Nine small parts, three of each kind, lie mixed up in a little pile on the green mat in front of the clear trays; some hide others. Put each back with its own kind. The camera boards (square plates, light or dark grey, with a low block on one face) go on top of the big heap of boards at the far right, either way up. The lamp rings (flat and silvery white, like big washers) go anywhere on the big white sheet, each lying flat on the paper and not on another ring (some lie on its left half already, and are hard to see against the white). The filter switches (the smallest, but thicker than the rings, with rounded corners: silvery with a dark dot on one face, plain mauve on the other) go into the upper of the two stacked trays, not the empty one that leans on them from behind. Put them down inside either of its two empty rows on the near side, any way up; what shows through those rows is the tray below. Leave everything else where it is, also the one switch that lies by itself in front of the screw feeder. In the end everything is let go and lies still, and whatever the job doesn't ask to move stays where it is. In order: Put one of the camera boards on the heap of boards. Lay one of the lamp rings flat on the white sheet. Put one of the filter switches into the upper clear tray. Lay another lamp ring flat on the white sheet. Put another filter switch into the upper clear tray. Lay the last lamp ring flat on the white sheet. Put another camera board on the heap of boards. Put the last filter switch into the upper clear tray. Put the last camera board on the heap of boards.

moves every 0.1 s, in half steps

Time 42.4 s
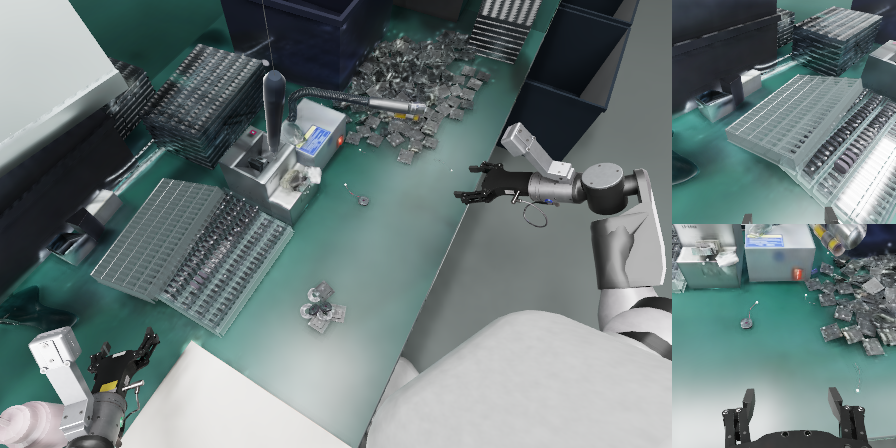C561 R569679374433560545554498584070e620662267 L404680288477559577595497531071e475669184

R488504493501496496463
R479506485502492488463
R459512471504486480474e540472502
R445514463504482473493e549462506
R438522452501476470500
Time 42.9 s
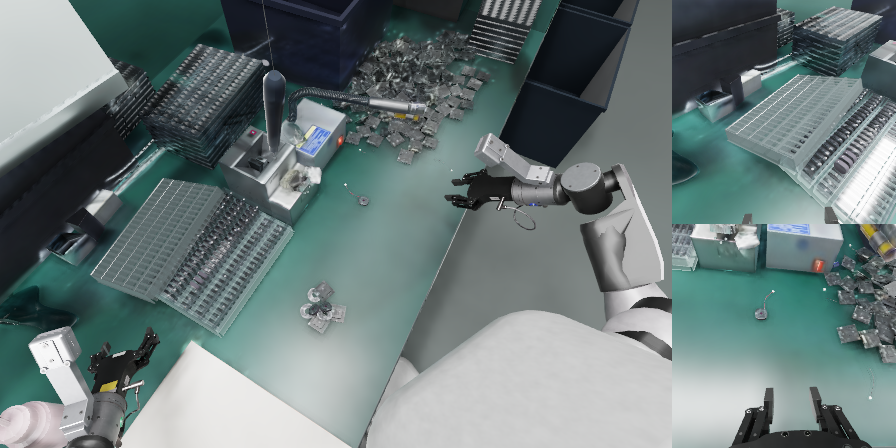C561 R561682368439568540545489589034e625657268 L404680288477559577595497531071e475669184

R437518457503474471500
R460510473502484481500
R457510473501484483500
R450514467502480478500e526466550
R457506473503482484500e523470542
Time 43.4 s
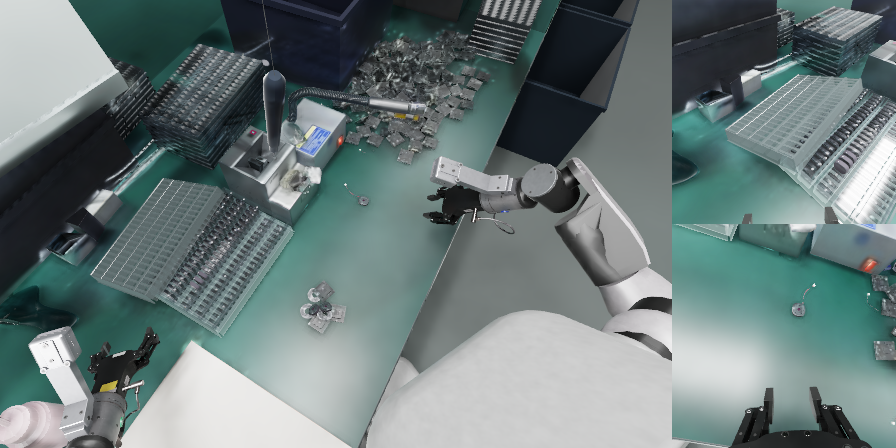C561 R549685360447579531527481594034e630651277 L404680288477559577595497531071e475669184

R459510471501480483500
R450514467501478477500
R458506476501482486500
R456506475501480486500
R447514467499476479500
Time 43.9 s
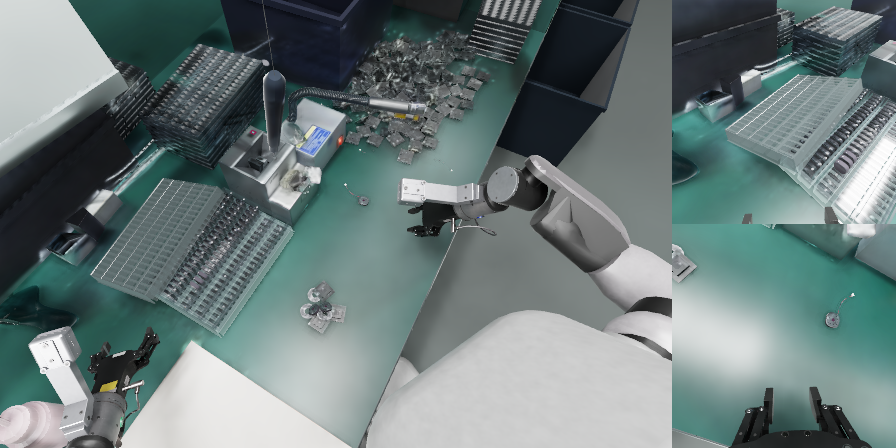C561 R539689353456587523508479597034e631646290 L404680288477559577595497531071e475669184

R458506476500480484500
R458502479500480487500
R450510469500476482500
R458506479500482487500
R457502483499480489500e465476565
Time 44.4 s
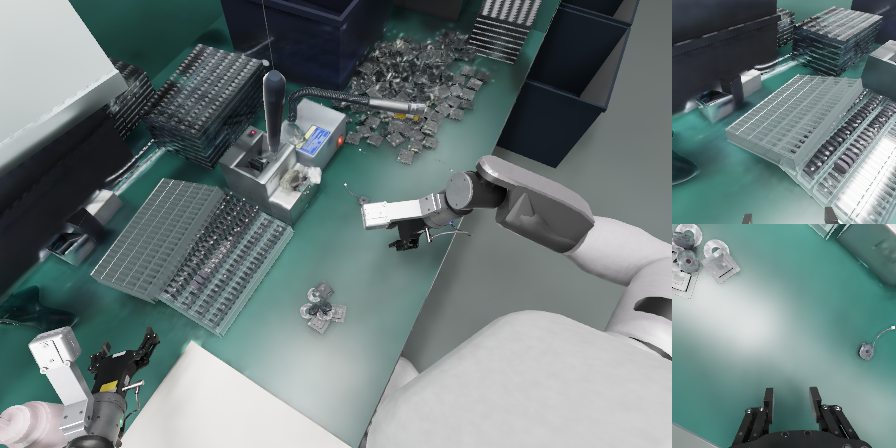C561 R528692345464592514488481597034e625642306 L404680288477559577595497531071e475669184

R449510471497476482500e448474576
R461504481500482487500
R453498485500480490500
R448508473495472483500
R441508468493466484500e423474566
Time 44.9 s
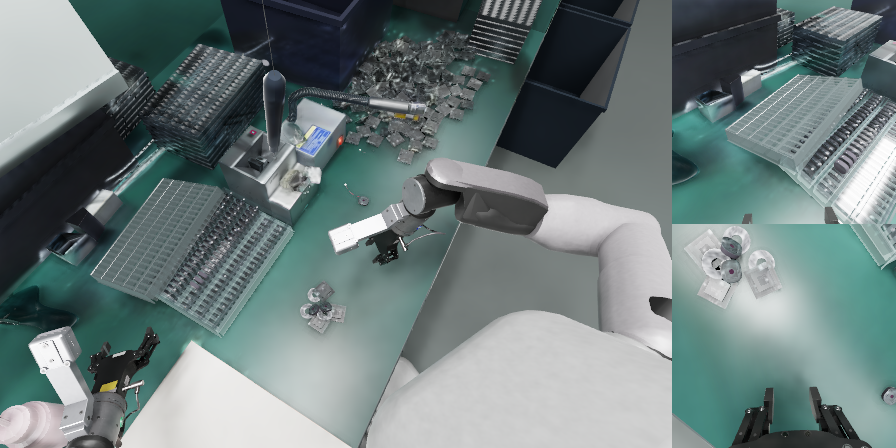C561 R517696337476597503465489593034e611638320 L404680288477559577595497531071e475669184

R448502478494468485500e427466561
R447502483496472486500
R436504471495476491500
R440506469496480492500
R450506472495480491500
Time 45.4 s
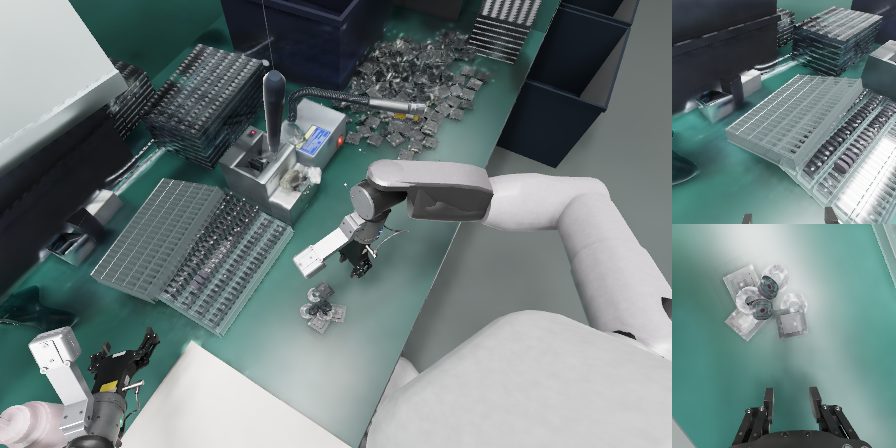C561 R505698330487599493445499583034e593633331 L404680288477559577595497531071e475669184

R457504477494482492500
R463502482495484493500
R469502485497488495500
R478502489498492496500
R482502490497492497500
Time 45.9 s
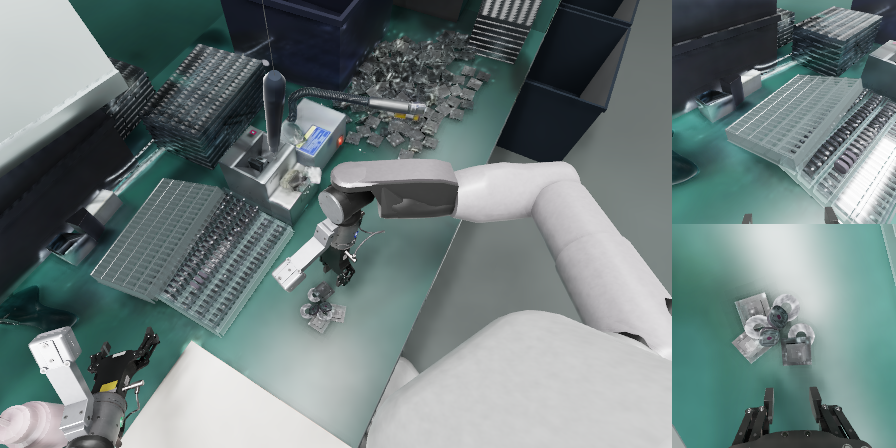C561 R497699325493599488436505577034e581629334 L404680288477559577595497531071e475669184

R486502491497492497500e476472511
R488500493498494499500e477468512
R489498501501494498500
R488498498
R489500494498496499500
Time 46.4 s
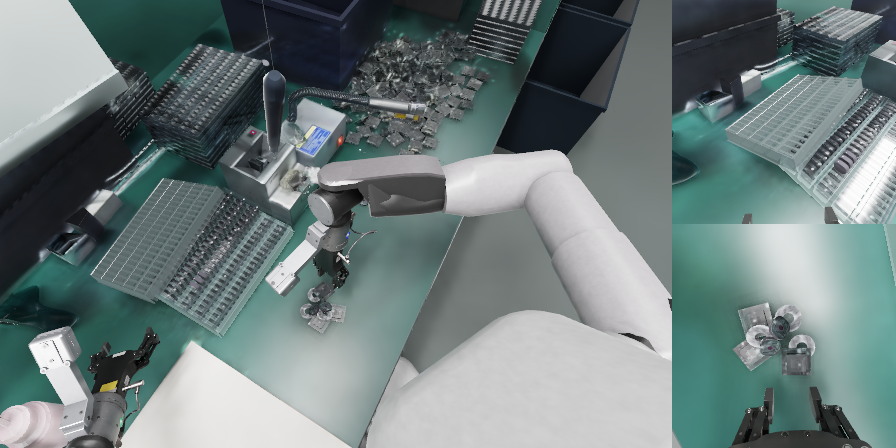C561 R495700324495599486433507573034e577625336 L404680288477559577595497531071e475669184

R491502492497494497500e481474508
R492502494497494497500e480466509
R495498506
R496498505
hold
